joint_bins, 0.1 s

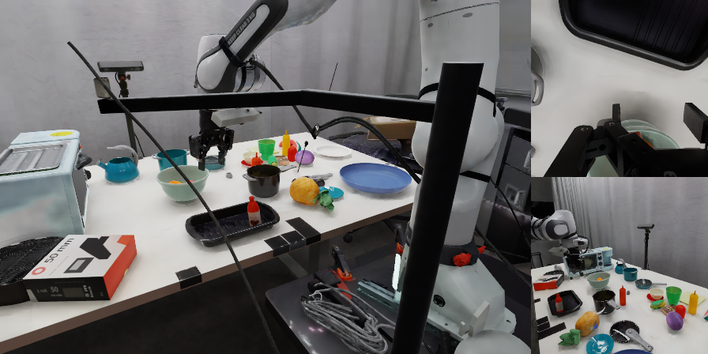R joints 20 12 7 -122 0 141 9, 523 280 158, 7 6 -100, -33 94 4, 67. Camera -338 570 485, 82 -44 -38, -48 -88 0

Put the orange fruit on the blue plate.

128 132 128 134 128 127 125 195
